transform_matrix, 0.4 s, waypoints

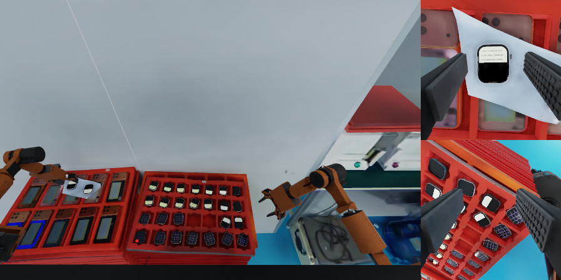R 431 -228 121, 18 25 -95, -85 -44 -28, 54. L 581 687 84, 31 3 -95, 15 -99 1, 58. Base. Camera 55 1 926, 69 0 -72, 0 -100 0
right matrix: 0.490 -0.853 0.177 0.431 -0.861 -0.443 0.251 -0.228 -0.136 -0.276 -0.951 0.121; gripper: 0.054
left matrix: 0.939 0.150 0.309 0.581 0.146 -0.989 0.035 0.687 0.310 0.013 -0.951 0.084; gripper: 0.058
base: 0.000 0.000 0.000

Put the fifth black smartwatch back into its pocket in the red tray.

right matrix: 0.489 -0.854 0.177 0.431 -0.862 -0.442 0.251 -0.228 -0.136 -0.275 -0.952 0.121; gripper: 0.055
left matrix: 0.941 0.150 0.304 0.581 0.146 -0.989 0.035 0.690 0.306 0.012 -0.952 0.081; gripper: 0.053
